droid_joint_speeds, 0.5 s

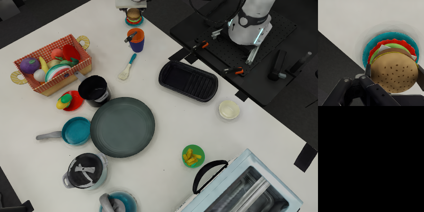R joints -23 32 -30 -128 17 158 67, 286 -468 45, -12 -13 -98, 76 -65 -1, 68. Camera 786 289 769, -30 -34 -89, -75 66 0

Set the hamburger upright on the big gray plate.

[0.29, -0.28, -0.27, -0.11, -0.17, -0.17, 0.12, 0.50]
